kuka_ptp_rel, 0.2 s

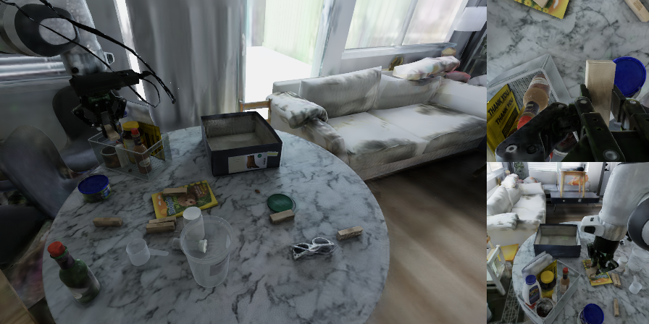R joints 40 -4 -24 -128 -1 127 -63, 505 148 238, 2 2 -100, -98 18 -1, 25. Camera 225 -511 567, 67 46 -58, 57 -82 2

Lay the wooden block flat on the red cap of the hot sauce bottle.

PTP_REL {A1 0.23, A2 4.22, A3 0.20, A4 5.07, A5 2.09, A6 -1.37, A7 -4.91}
GRIP(0.0)
